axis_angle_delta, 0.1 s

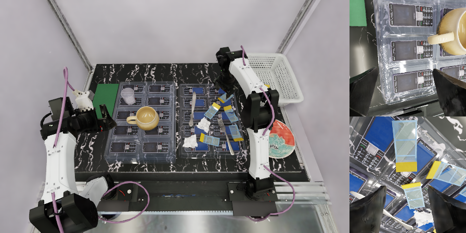R 468 -228 104, 21 -27 -94, -78 -62 0, 63. L 242 316 180, 65 -27 -71, -4 -95 32, 84. Camera -122 9 856, 51 2 -86, 1 -100 -2

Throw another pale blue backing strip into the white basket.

right position: 0.5 -0.3 -4.0; rotation: 0.09 -0.46 0.88 0.6; gripper: 6.3
left position: 0.0 0.0 0.0
